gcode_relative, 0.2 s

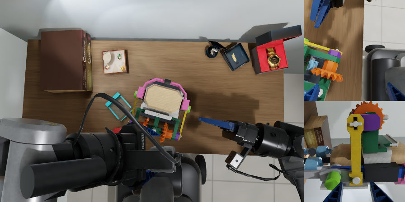R 278 -127 236, 27 96 0, 0 0 100, 31. L 201 13 353, -6 -58 -81, -99 -5 10, 74. Camera 292 5 858, 6 4 -100, 1 -100 -4

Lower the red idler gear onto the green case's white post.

T1 G91 G1 X0.0 Y0.0 Z0.0 A0.0 B0.0 C0.0 S31.7
T2 G91 G1 X-0.4 Y20.0 Z-14.7 A3.0 B3.8 C6.1 S40.4
